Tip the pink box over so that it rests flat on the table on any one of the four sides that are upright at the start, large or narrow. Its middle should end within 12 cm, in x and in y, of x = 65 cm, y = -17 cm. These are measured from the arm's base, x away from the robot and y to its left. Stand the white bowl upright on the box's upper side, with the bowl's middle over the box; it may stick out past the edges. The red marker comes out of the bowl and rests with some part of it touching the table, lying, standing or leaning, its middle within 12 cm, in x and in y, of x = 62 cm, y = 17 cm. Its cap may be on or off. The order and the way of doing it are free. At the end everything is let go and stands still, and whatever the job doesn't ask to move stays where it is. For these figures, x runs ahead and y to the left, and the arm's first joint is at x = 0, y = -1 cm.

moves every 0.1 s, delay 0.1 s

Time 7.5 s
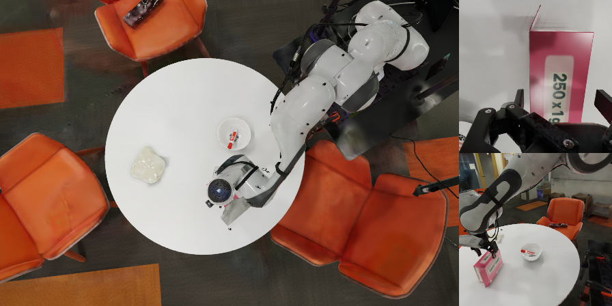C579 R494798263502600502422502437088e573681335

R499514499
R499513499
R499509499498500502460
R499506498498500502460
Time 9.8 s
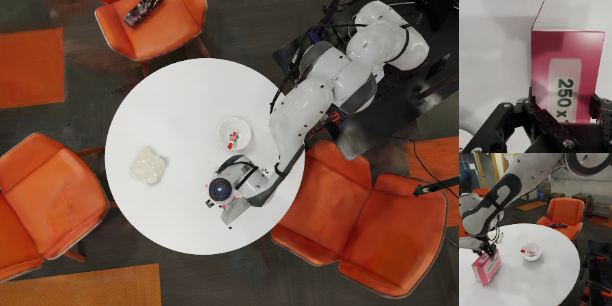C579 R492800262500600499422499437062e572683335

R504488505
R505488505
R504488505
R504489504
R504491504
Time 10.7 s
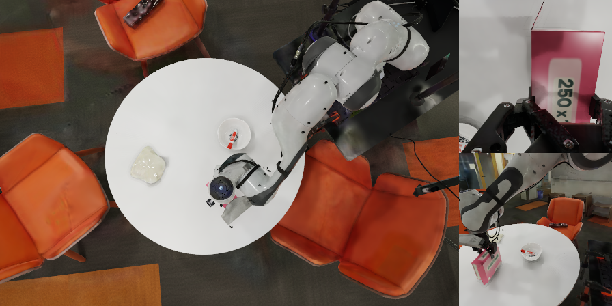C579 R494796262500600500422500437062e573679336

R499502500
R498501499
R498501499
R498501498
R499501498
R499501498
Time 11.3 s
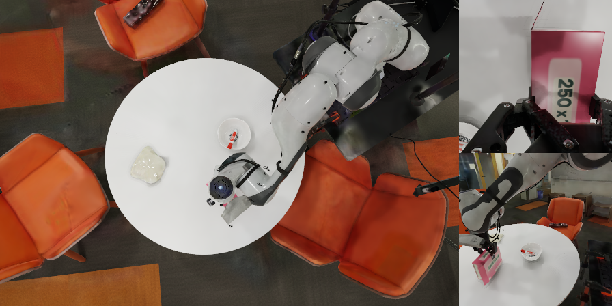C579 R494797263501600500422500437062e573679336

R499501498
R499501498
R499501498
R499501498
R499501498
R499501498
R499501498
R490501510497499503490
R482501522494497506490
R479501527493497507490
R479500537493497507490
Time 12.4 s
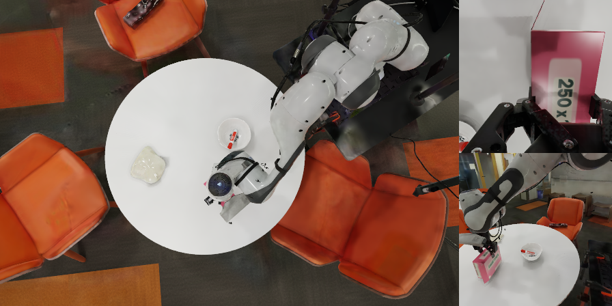C579 R490797265498600497423496436062e572679338

R482497541492497508490
R484494542491496508490
R485492543490496509490
R486491544490495509490
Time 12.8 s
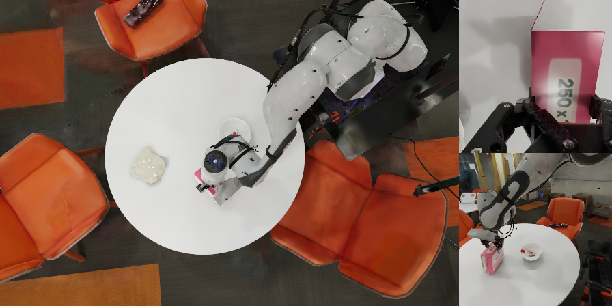C579 R480799276490599489426485434062e569676344

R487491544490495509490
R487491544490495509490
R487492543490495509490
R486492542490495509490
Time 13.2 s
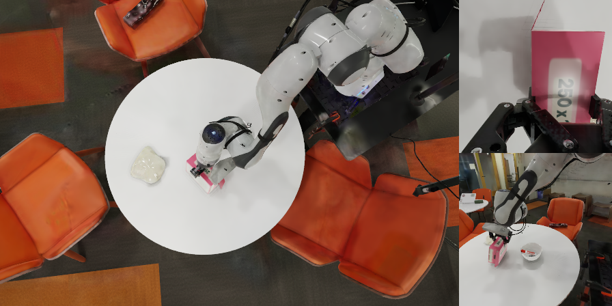C579 R472799288482596479431473433062e566673354

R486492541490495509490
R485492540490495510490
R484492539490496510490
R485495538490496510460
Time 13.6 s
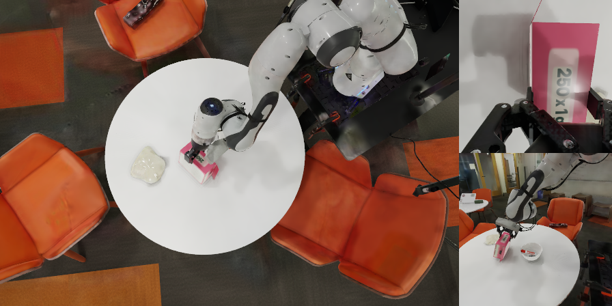C579 R465798300476592469436461434066e562672365

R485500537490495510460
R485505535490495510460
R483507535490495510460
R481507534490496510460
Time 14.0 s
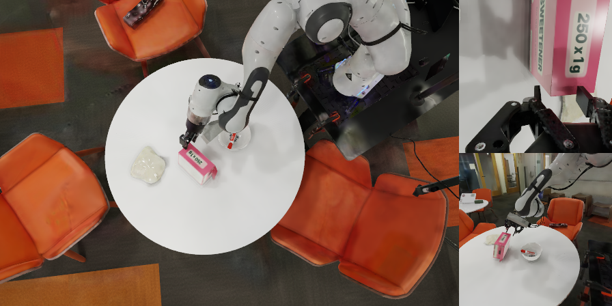C579 R457795315469585458444448436046e558675383

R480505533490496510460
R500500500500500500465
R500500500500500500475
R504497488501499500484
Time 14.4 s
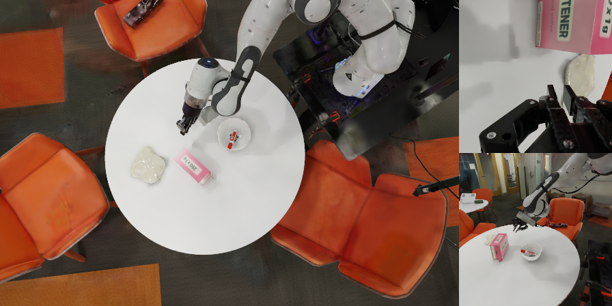C579 R452797326466581452448441438012e556681397

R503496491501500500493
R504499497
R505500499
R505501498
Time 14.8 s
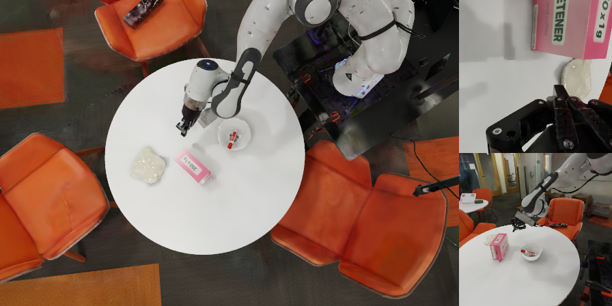C579 R452796323466580451449440438001e556681396

R505501498
R507494493505502497540
R508488489509503496540
R509479480515504493540
R510472472520505492540
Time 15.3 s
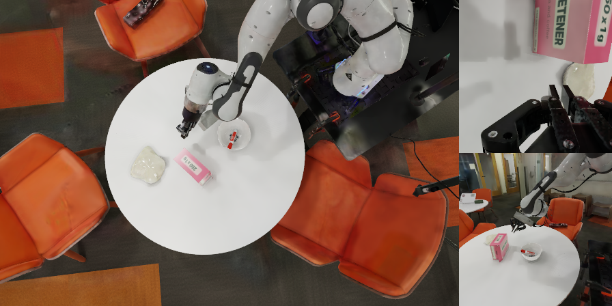C579 R453796321467583455447445436017e557678390

R510472465522505491540
R510477460523506492540
R511490460523506492540
R510503464523505492540
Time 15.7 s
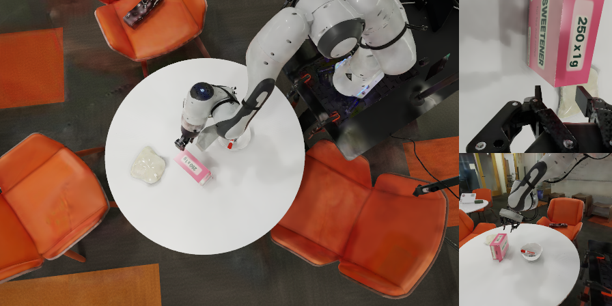C579 R457787309474593475439464429052e563669368

R505512478518504494532
R500516482516504495523
R497520486514503496514
R496521486514503496505
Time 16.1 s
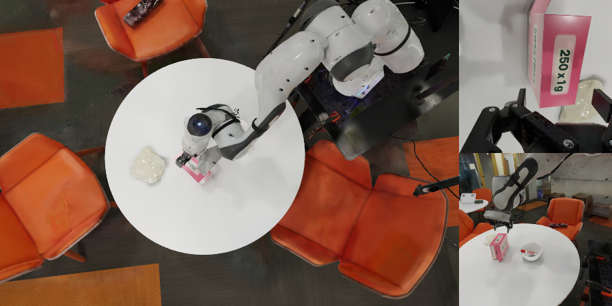C579 R461785298481598492434481427086e568670353

R497520485512502496500
R495518489509501498500
R495517492508501498500
R495517496508501498500
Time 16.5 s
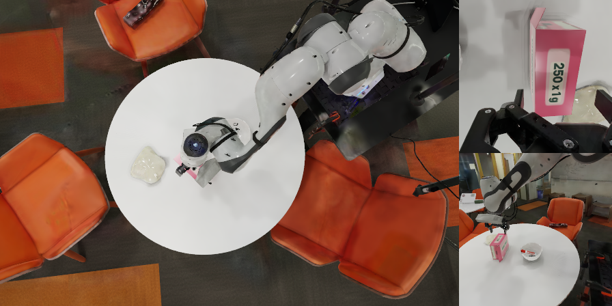C579 R462786293485599501432490427089e568675347

R495517496508501498500
R496516495508501499500
R496516495507501499500
R497517495507501499500
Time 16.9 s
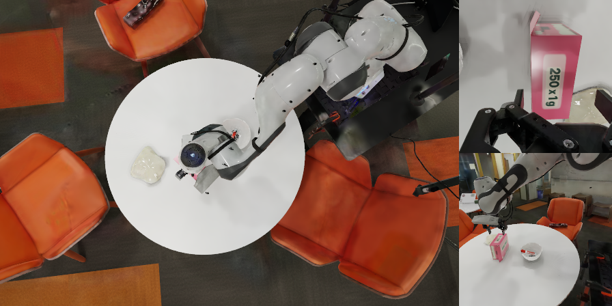C579 R462786290487599507431496428089e567680344

R497516497507500499500
R496516500506500499500
R495516503505500500500
R495515505504500500500
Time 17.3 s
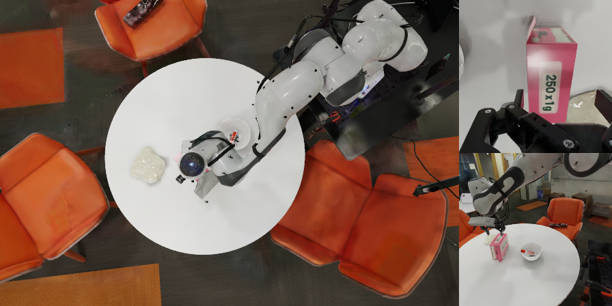C579 R463787287488599510431499428089e567683342

R495515506503500500500
R496514506
R497513505
R498509503
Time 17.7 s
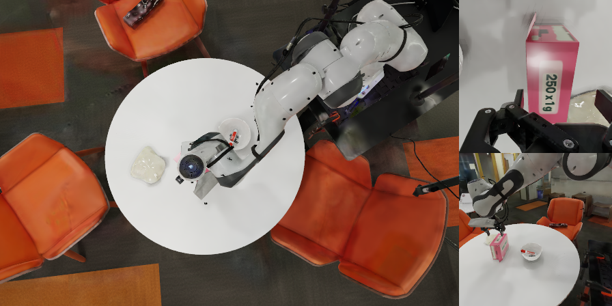C579 R462789288488599512431501428089e566685341

R498505502
hold
R500498500
R501497500
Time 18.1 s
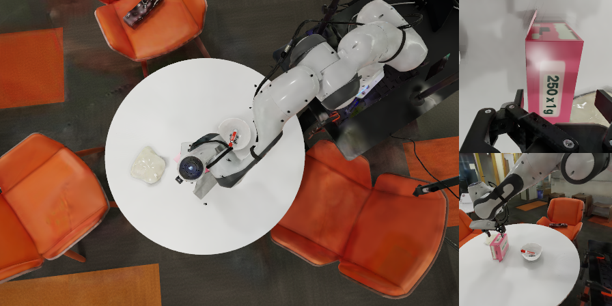C579 R461791289488598513431501428089e566687341

R502498499
R503499499
R503499500
R503499500
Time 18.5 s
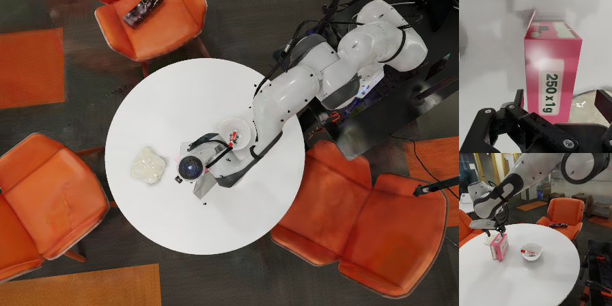C579 R461791289488598513431501428089e566687341

R502499500
R502499501
R502499501
R502499501
R502499501
R502499501
R502499501
R502499501
R502500501
hold
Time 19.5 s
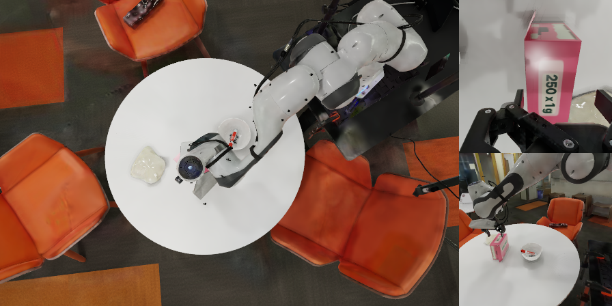C579 R461791288488598513431501428089e566687341

hold
hold
hold
hold
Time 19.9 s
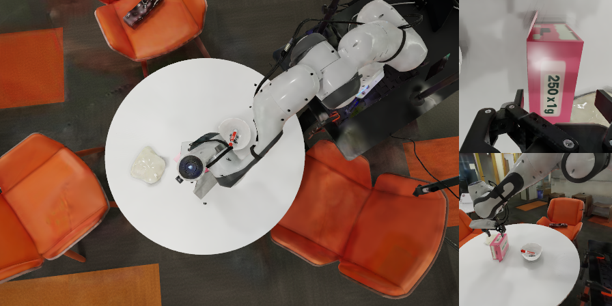C579 R462791289488598513431501428089e566687341

hold
R499504501
R499508502
R498511503
R497513503
R495515502
R493516501
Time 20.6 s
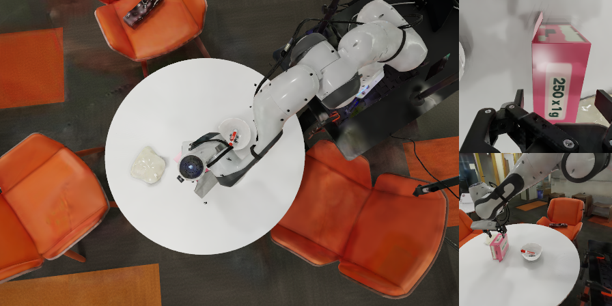C579 R463793290490599514430503428089e566687341

R492518500
R491519499
R491516498
R490517498
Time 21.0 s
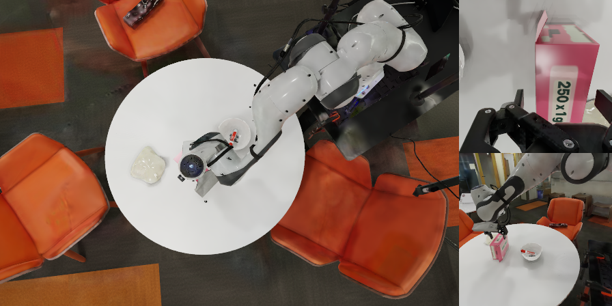C579 R463796291490599514430503428089e565688341

R490517498
R489518498
R488519498
R488516497499499502460
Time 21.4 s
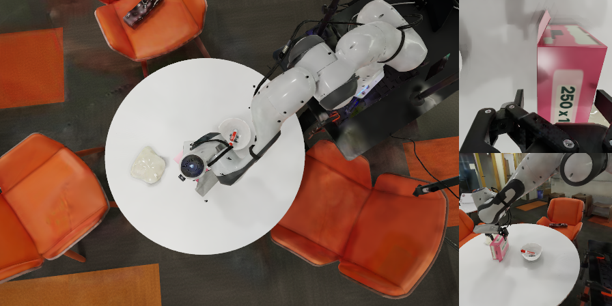C579 R464799292490599514430503428089e565689341

R488512496499499502460
R488508495499499503460
R488507496499499503460
R490507497499499502460
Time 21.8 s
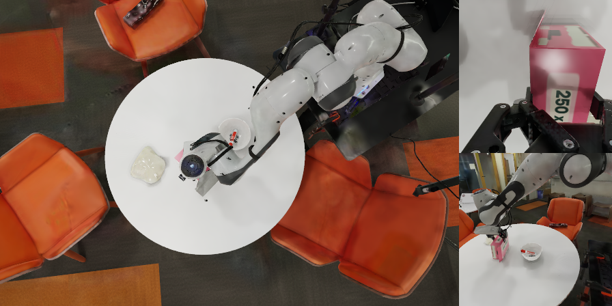C579 R463800292490599514430503428065e564690341

R490508497499499502460
R490508497499499502460
R490508497499499502460
R491508498
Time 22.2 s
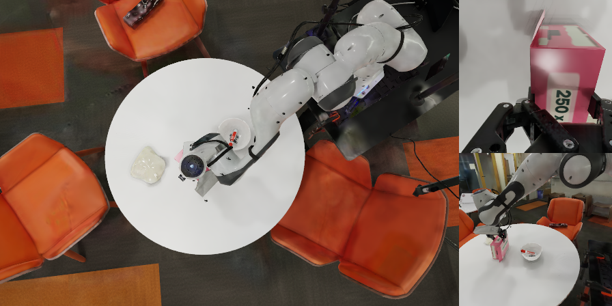C579 R463800291490599514431503428063e564691341

R493507499
R500500500
R500500500
hold
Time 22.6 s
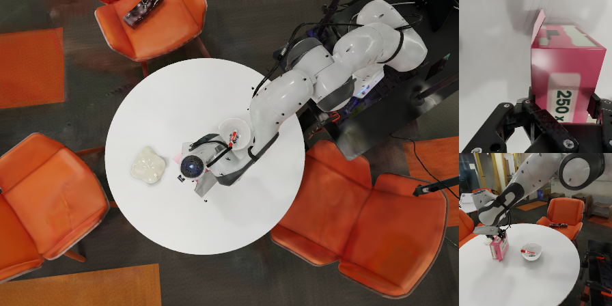C579 R461801291489599513431501428062e564692341

hold
R497492502
R494484504499499501490
R494484504
R496484504
R499485501
R501485499
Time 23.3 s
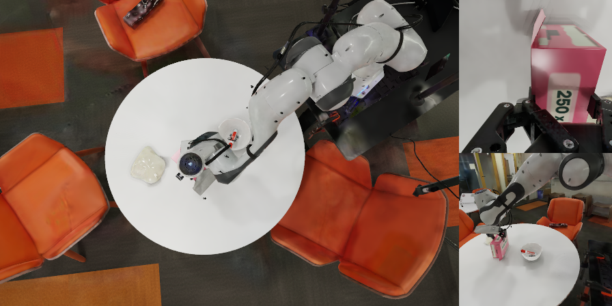C579 R460801292487598512431500427062e564692342

R502485498
R502485498
R503486498
R504489499
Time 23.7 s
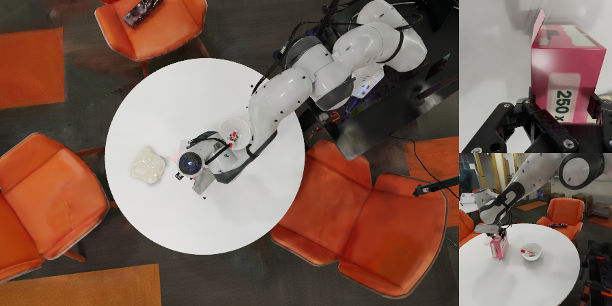C579 R459799292487598512432500427062e564691342

R506493500
R507498501
R507501502
R506502502
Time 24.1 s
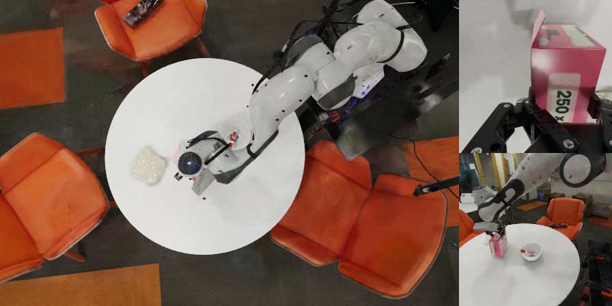C579 R459796291486598512432499427062e564690342

R504502502
R502500501
hold
hold
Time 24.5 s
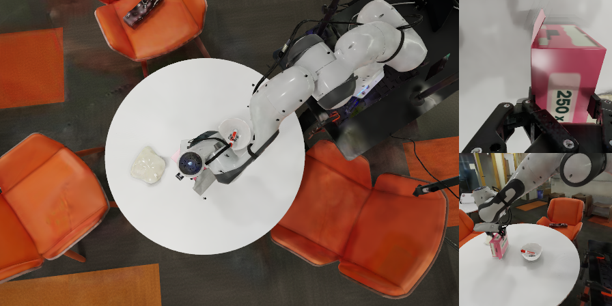C579 R460797292488599512432500427062e564690342

hold
hold
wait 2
R497499508495499504490
R495496515491498508490
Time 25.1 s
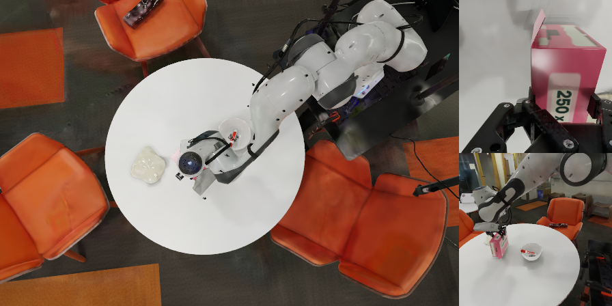C579 R460797292488599512432500427062e564689342

R491494527485497512490
R492492538482497514490
R493491546481496514490
R497491548481496513490
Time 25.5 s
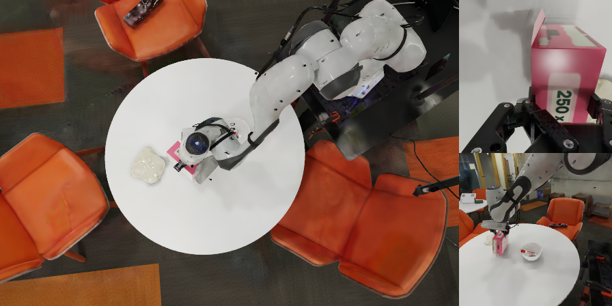C579 R455796297477597501434485426062e565682347

R501492538484496511490
R500492534484496511490
R497492532484496511490
R494492530484496511490
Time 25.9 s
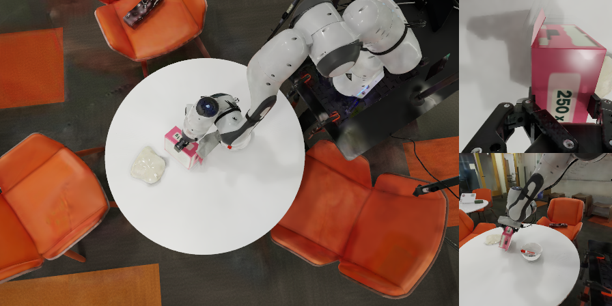C579 R453796314465592484440464429062e562673362

R490493535483496513490
R487493536483496514490
R486494529484497513490
R484499523484498514490
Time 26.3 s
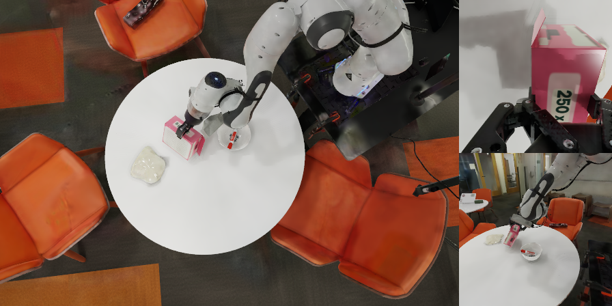C579 R452796325458586471446451432062e559673378

R483501515484498514490
R482502509484499514490
R482499505486500512490
R481499501489501510490
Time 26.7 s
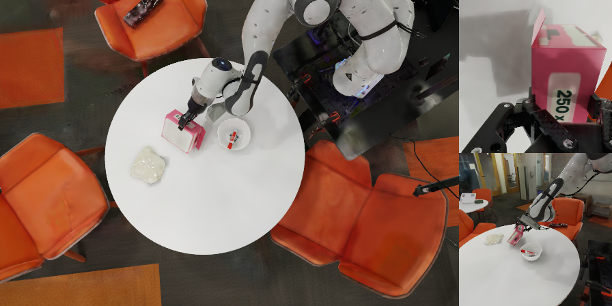C579 R452799334452578459454438437062e556680398

R481497498491501509490
R481496495492501508490
R481497495493502507490
R480499497493502507490
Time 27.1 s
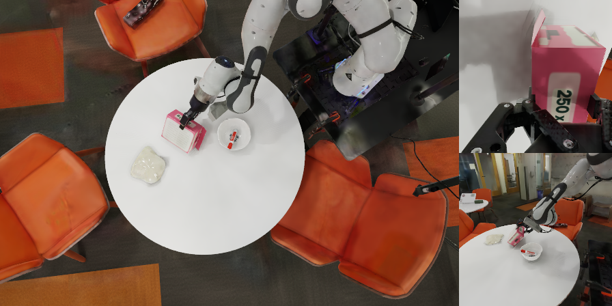C579 R452802335450574455457433439062e555686405

R480501499494502507490
R480502499494502506490
R481502499494503505490
R482501499495503504490
